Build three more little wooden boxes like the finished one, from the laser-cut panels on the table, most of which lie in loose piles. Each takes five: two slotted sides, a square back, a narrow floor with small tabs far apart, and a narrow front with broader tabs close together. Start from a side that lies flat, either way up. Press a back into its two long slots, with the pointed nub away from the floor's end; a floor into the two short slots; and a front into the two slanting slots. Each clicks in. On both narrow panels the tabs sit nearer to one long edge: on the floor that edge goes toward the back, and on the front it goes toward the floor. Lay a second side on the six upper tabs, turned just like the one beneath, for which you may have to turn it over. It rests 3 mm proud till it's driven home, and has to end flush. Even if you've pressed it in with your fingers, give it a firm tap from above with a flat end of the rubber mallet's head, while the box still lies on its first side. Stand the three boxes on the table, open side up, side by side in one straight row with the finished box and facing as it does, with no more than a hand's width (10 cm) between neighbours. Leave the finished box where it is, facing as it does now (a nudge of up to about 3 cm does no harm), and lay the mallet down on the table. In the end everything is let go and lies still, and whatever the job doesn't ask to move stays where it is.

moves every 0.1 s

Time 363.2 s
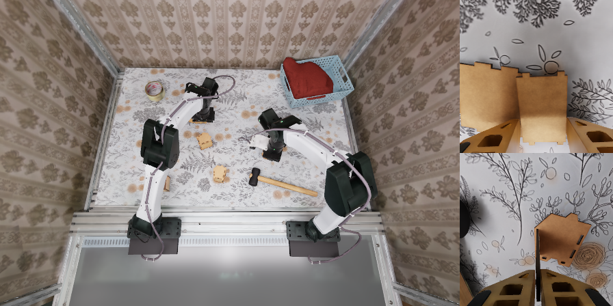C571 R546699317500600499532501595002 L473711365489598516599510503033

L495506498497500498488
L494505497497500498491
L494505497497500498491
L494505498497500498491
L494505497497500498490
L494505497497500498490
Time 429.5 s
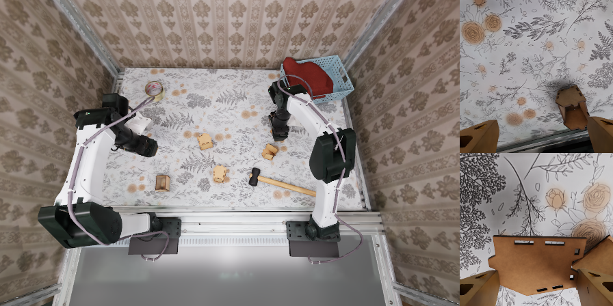C571 R552698341501600494520494402054 L426671313503600508596500473067

R480463463506450503490
R483468467507452503490
R487474473507457503490
R487478479508460504490
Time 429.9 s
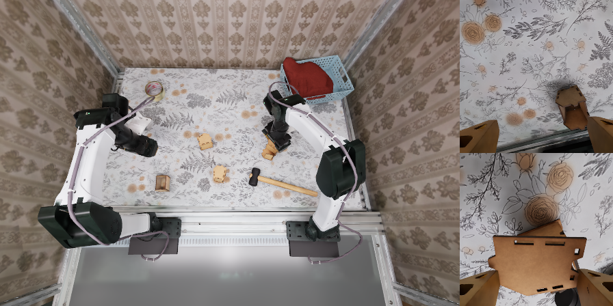C571 R549693328502600491555492417054 L426671313503600508596500473067

R488482486509465505490
R488485491510470505490
R489489497510477505490
R489492502510482505490
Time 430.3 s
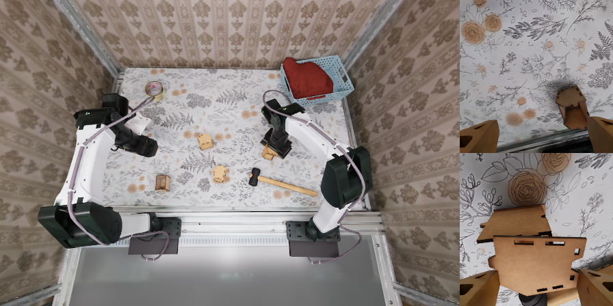C571 R549694319503599490577491436054 L426671313503600508596500473067

R489492508511488505490
R489491511511491505490
R489490513510493505490
R489491512510494504490
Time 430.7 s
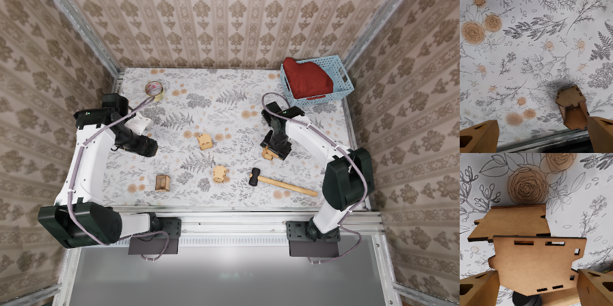C571 R549696318502600491579493440054 L426671313503600508596500473067

R489491512509495504490
R489491512509495504490
R489491512509495504490
R489491512509495504490
